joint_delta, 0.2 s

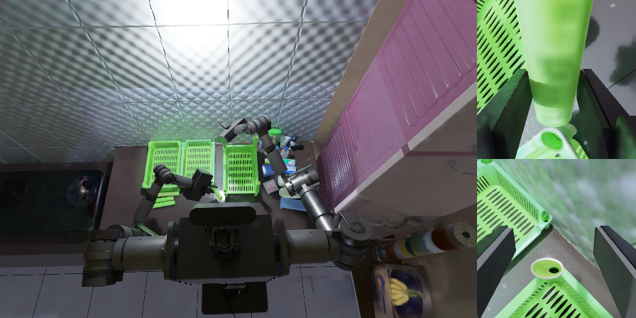R joints 154 -100 -113 -54 28 78 -16, 652 17 234, 46 43 -77, 70 -71 2, 42. L joints -98 -88 123 -111 148 -88 -88, 373 80 117, 10 -60 -79, -69 53 -49, 23. Camera -132 -33 1419, 46 -2 -89, -4 -100 0

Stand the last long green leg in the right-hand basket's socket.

R500500500500500500500499 L570488467472469603395498
